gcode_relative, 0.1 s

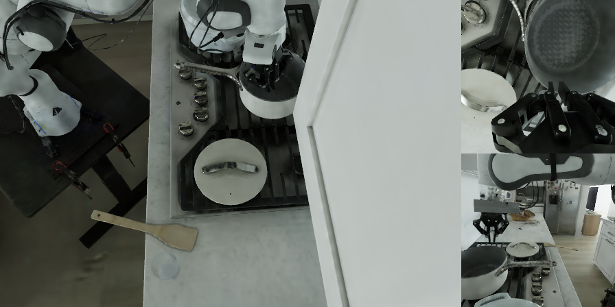R 631 395 199, 11 6 -99, 35 93 9, 13. Camera 961 -126 983, -31 34 -89, 75 66 -1

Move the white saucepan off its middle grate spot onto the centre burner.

G91 G1 X-15.0 Y-8.0 Z-0.9 A-0.5 B0.2 C3.4 S40.0
